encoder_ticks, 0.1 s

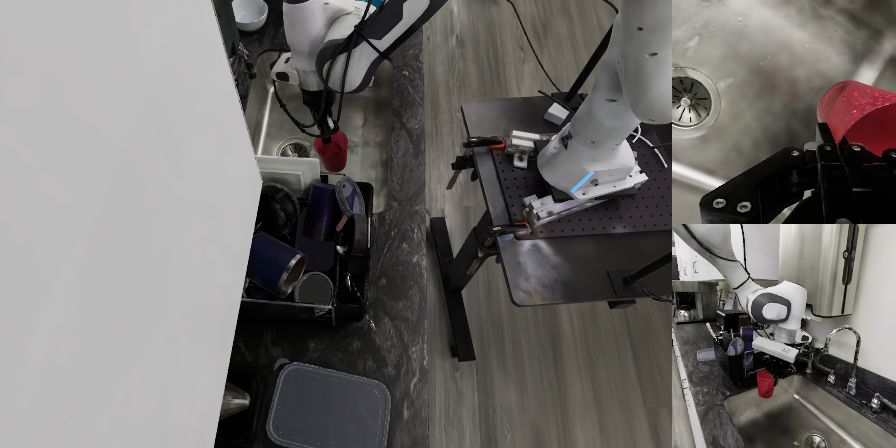R joints -11 27 0 -114 9 134 -39, 578 -85 92, -8 13 -99, -35 92 15, 3. Camera 598 572 926, -3 -46 -89, -100 7 0
1926,2351,2051,755,2152,3570,1602,3

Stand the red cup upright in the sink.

1908,2392,2069,727,2165,3665,1530,0
